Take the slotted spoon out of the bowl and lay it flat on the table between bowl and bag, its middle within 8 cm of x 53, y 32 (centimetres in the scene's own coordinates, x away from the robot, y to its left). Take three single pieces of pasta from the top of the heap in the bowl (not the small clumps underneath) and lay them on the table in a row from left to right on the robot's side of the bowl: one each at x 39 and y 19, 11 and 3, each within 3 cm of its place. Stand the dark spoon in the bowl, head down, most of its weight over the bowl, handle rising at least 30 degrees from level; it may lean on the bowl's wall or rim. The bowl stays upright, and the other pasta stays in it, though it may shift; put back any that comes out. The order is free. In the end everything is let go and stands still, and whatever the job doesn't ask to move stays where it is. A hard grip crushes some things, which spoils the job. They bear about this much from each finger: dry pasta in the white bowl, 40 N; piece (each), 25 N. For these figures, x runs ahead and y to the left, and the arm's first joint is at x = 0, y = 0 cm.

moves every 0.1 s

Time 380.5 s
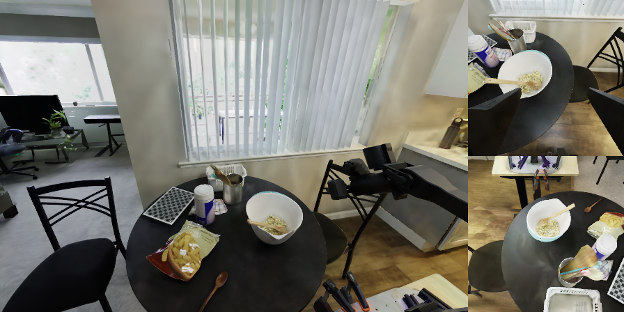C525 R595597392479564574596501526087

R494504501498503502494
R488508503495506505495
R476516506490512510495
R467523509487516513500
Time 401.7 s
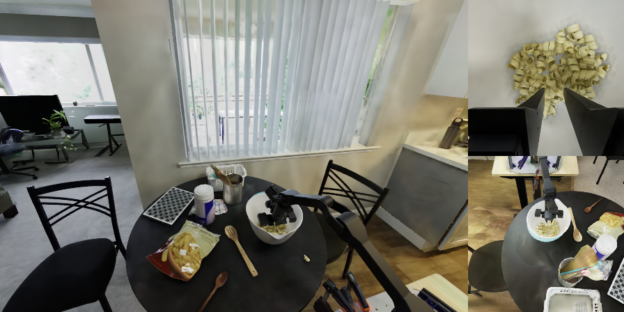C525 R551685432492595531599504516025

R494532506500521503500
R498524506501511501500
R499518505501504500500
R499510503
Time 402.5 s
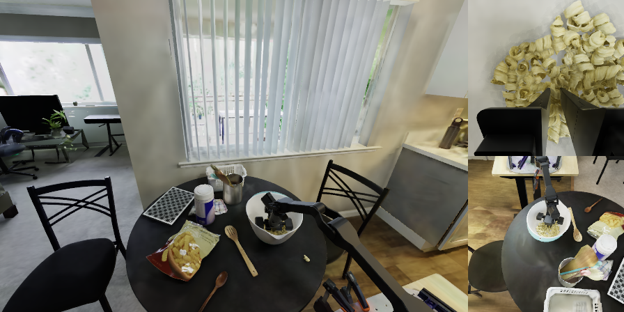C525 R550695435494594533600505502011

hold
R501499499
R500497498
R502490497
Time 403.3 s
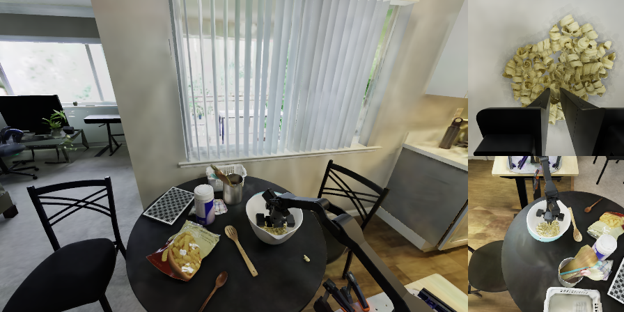C525 R551687432495594532600505503011

R500487497
R501493498
R500497499
hold
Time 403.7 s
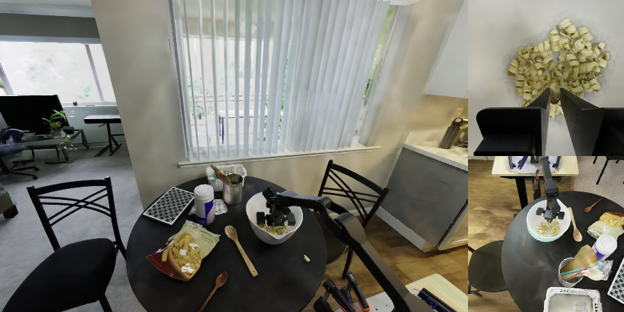C525 R551684432495594532600505503011

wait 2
R500491498
R501484495499500499500
R503469487499500498500
R504459480500500498500
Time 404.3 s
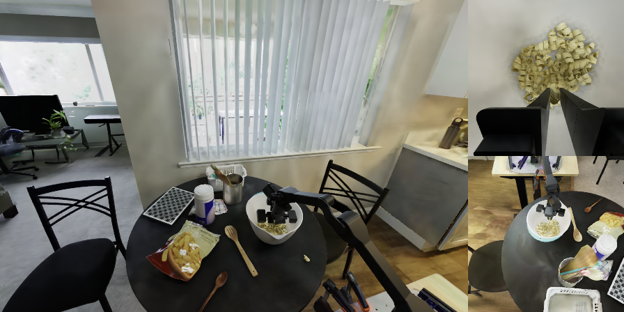C525 R551676428496595531600503502011

R506453470502500498500
R510454463502500498500
R514460455503500498500
R517466451504500499500
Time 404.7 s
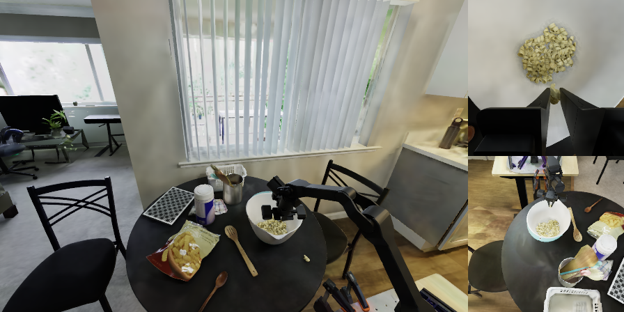C525 R555658413499594535600500503011

R520482449505500500500
R521493449506500501500
R519514456506500501500
R517529463505500501500
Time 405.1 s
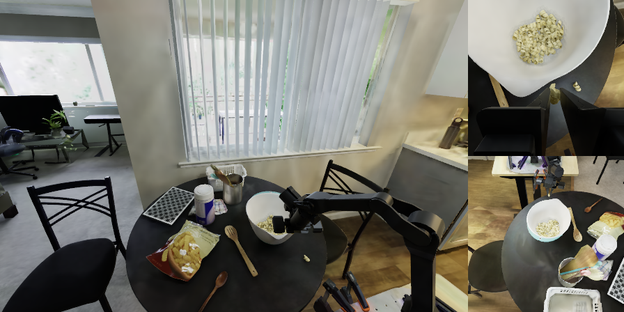C525 R563657395498590543600501503011

R513546475505500501500
R510555483504500501500
R504559495504500500500
R500561501503499499500
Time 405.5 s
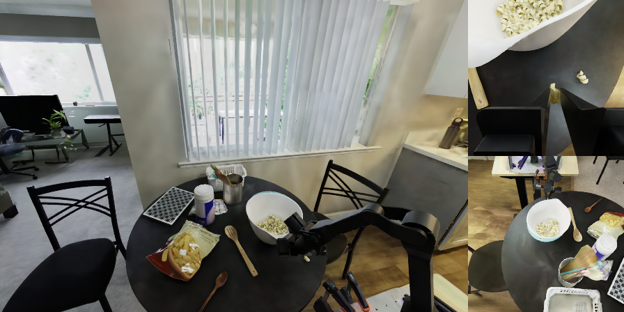C525 R567676389497588547600502503011

R498554506
R498546507
R498532506
R498523504
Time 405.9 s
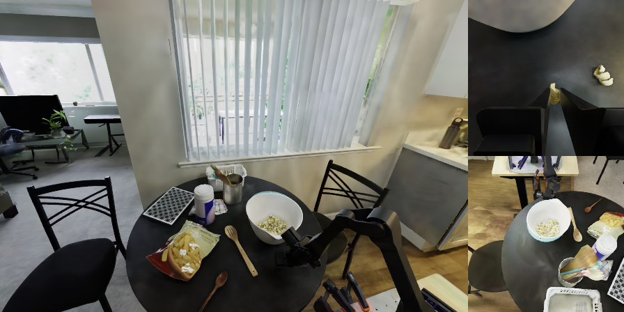C525 R566695391497587549600501503011

R499513503
R500508503
R500503502500500499518
R499500501500500499518
